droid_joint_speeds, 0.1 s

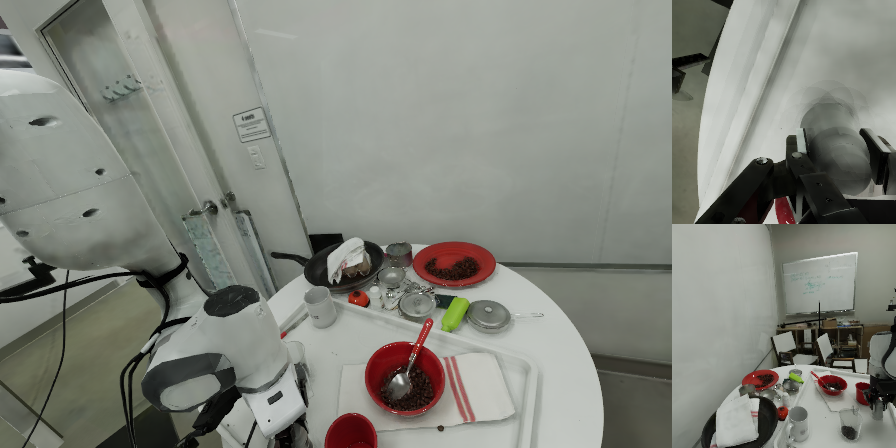R joints -6 23 -1 -157 17 178 34, 355 -72 54, -2 0 -100, 85 52 -2, 38. Camera 295 -426 597, 57 72 -39, 69 -68 -24

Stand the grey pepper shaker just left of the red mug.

[0.00, 0.00, 0.00, 0.00, 0.00, 0.00, 0.00, 1.00]
